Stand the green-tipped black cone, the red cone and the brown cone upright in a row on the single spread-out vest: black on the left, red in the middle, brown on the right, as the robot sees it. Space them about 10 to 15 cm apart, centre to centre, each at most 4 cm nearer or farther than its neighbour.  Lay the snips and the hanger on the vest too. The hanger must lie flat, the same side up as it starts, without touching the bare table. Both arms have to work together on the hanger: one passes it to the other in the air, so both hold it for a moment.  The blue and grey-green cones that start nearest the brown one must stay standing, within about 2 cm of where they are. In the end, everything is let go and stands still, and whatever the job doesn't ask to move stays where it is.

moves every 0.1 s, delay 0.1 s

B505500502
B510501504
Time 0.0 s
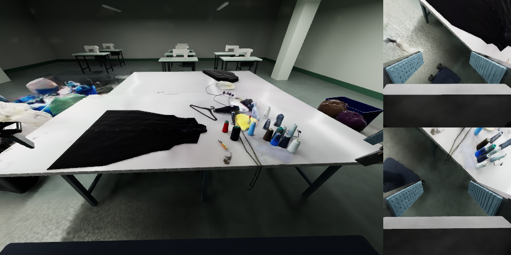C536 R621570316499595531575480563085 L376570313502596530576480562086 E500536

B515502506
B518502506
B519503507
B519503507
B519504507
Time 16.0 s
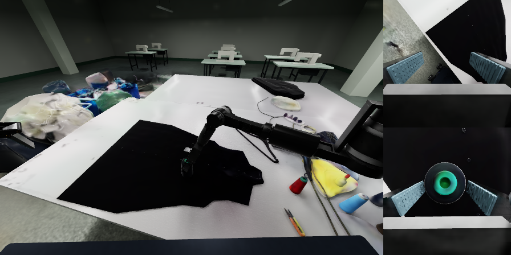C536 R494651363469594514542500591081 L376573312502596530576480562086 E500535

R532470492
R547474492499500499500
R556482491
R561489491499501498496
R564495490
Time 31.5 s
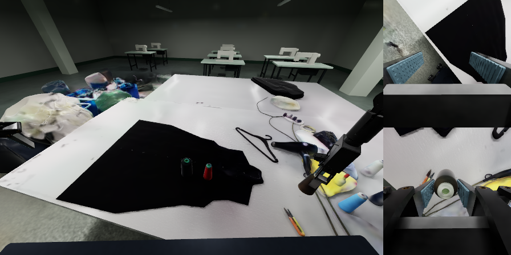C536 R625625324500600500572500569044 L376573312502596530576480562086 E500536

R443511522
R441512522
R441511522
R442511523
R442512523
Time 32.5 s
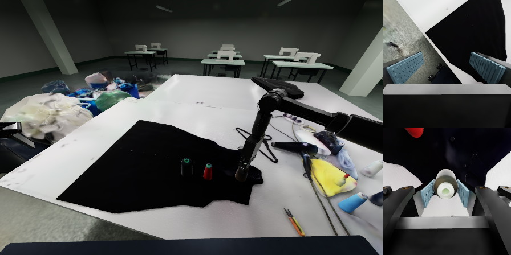C536 R564638348500600499571501570044 L376573312502596530576480562086 E500535

R478526507
R490522503
R496514501
R498508500
R500504500500500501524
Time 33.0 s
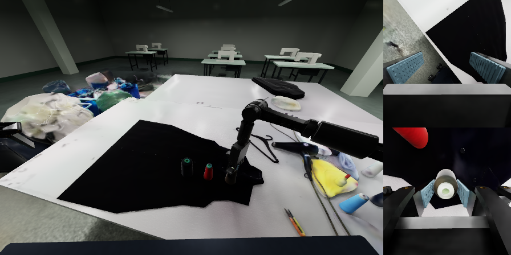C536 R553650351500600499571501571044 L376573312502596530576480562086 E500535

R501501500500500501524
R500500499500500500520
R500500500500500500506
hold
hold
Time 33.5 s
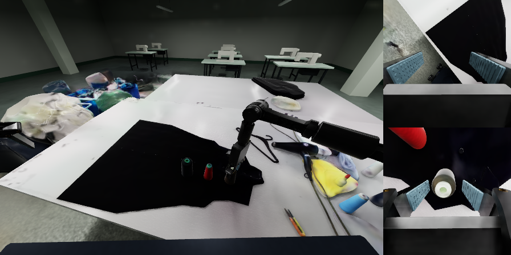C536 R554651352499600499571501570066 L376573312502596530576480562086 E500535

R500493499
R500485499
R505470496
R510459493500501500500
R521464485498506499500
R531471477496510498500
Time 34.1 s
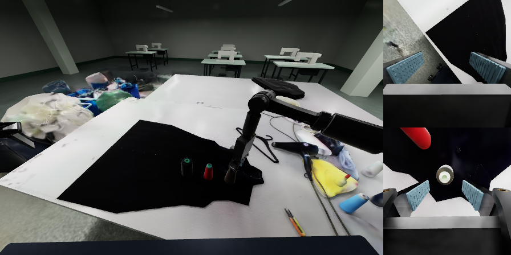C536 R557638349500600499573501569066 L376573312502596530576480562086 E500536

R539487470495514497494
R544502466494516497494
R545512465494515498494
R546516464494515498495
R546518463494515497493
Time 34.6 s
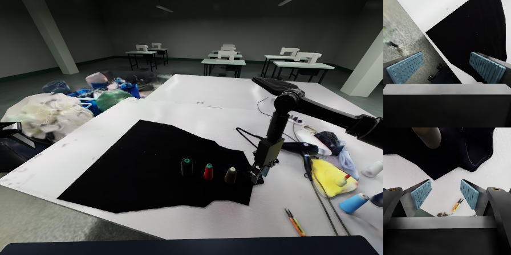C536 R578636332503599488588503547059 L376573312502596530576480562086 E500536

R546518464494515497494
R546518464494515498493
R546518463494515498500
R542517466495514498494
R539515469495513498500
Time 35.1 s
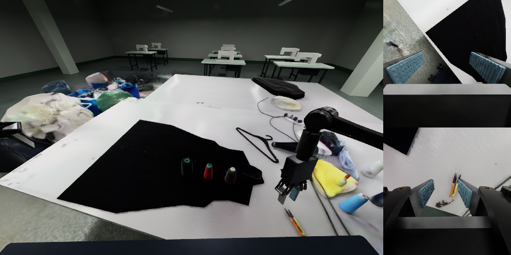C536 R602645313503597477598502521048 L376573312502596530576480562086 E500536

R528511478496510498500
R517507486498506499500
R508503493
R502501498
hold
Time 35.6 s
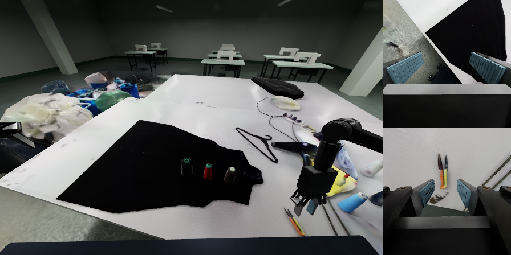C536 R613649305502596472600501508047 L376573312502596530576480562086 E500536

hold
R498507497
R496515494
R497525490499499500500
R498532488
R499527489
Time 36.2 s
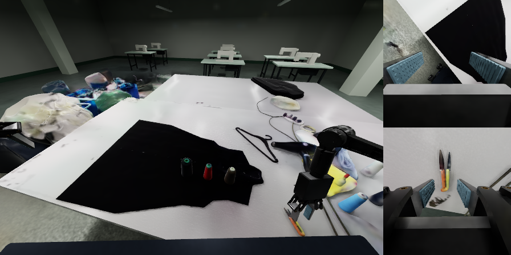C536 R611657302502596472600501509047 L376573312502596530576480562086 E500536

R500519492
R501511496
R500506498
R500503499
hold
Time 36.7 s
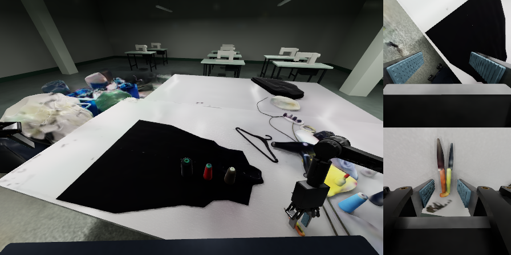C536 R611665299502596471600501509047 L376573312502596530576480562086 E500536

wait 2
R500501500501500499500
R500502499
hold
R500502500
R501502500
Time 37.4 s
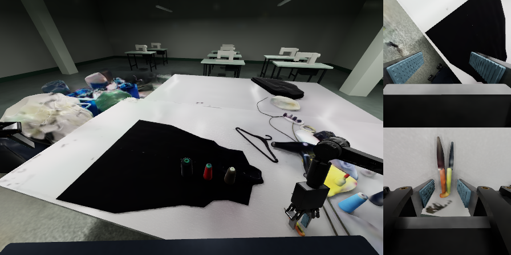C536 R611665299503596472600500510047 L376573312502596530576480562086 E500536

R501502500
hold
R500502500
R500502500
R500502500
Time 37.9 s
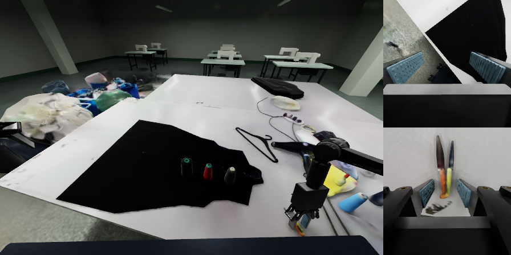C536 R611666299503596472600500510047 L376573312502596530576480562086 E500536

hold
R500502500
R500502500
R500502500
R500502500
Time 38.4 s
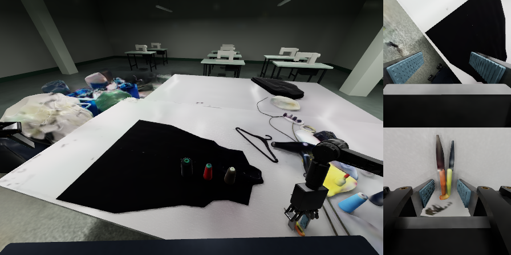C536 R611667299503596472600500510047 L376573312502596530576480562086 E500536

R500500500
hold
R500500500
R500499500
R501498501
hold
R500498500
R500497500
R500498500500500500460
R500499500500500500460
R500499500500500500465
R500500500500500500480
R500500500500500500480
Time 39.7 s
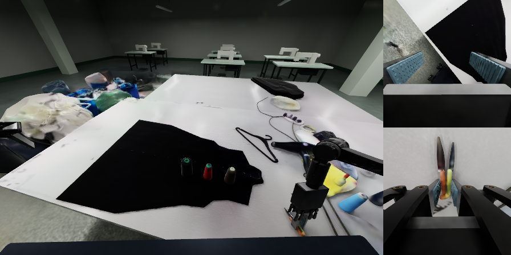C536 R612666299503596472600500510021 L376573312502596530576480562086 E500536

R500500500500500500480
R500488499
R500477500
R500474501
R500474501
R500484500
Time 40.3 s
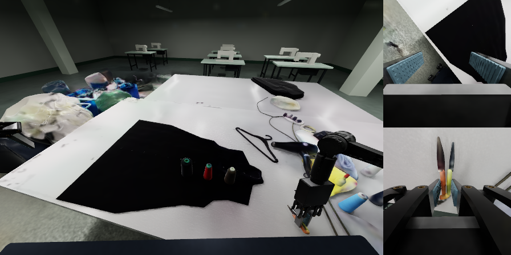C536 R612658299503596472600500510021 L376573312502596530576480562086 E500536

R499496501
hold
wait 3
R492500502500503500504
R485499504500507500500
R468499510500513500500
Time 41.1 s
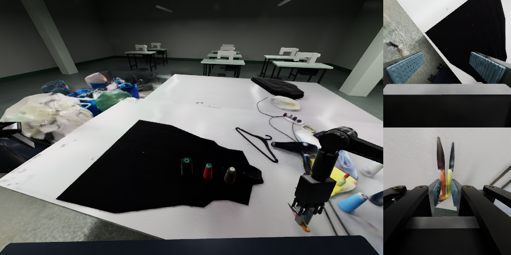C536 R610655299502596472600500506021 L376573312502596530576480562086 E500536

R453499514500518500500
R444498516500521501500
R439498518500523501500
R437498519500523501500
R438498518500523500500
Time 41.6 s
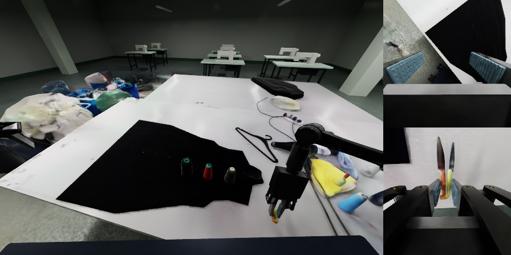C536 R583654307491596473594499466021 L376573312502596530576480562086 E500536

R437498518500523500500
R437498518501523501500
R437497518501523501500
R437497518500523501500
R438498518500523500500
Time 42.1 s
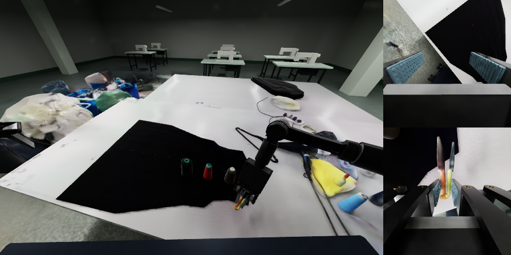C536 R553653316481596480571499430021 L376573312502596530576480562086 E500536

R438498518500523500500
R438498518500524500500
R437499518501524500500
R440502517501523500500
R443505516501524501500
